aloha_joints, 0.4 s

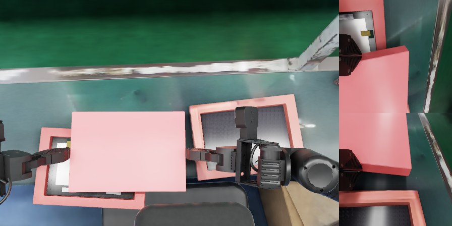R joints 2 -63 34 -142 -119 23 -42, 232 -40 76, 17 64 -75, 8 -77 -63, 4. L joints 52 54 50 -128 89 71 -13, 244 292 82, 22 -60 -77, -23 -80 55, 2. Camera 161 19 1034, 19 -1 -98, -4 -100 0
[0.915, 0.936, 0.868, -2.242, 1.552, 1.244, -0.225, 0.02, 0.042, -1.108, 0.599, -2.486, -2.080, 0.400, -0.733, 0.03]

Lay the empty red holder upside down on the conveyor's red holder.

[1.147, 0.930, 1.045, -2.118, 1.082, 1.128, -0.821, 0.04, 0.036, -0.708, 0.871, -2.488, -1.798, 0.326, -1.017, 0.05]
